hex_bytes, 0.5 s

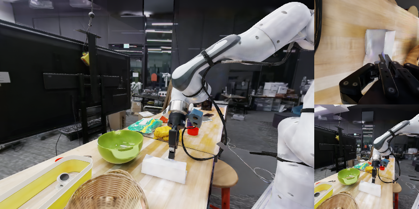R 63 277 443, -18 79 -59, -25 -62 -74, 8. Camera 335, 0 18 98, 100 -3 0

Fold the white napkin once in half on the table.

80074980B7EE7FA7FEFFF
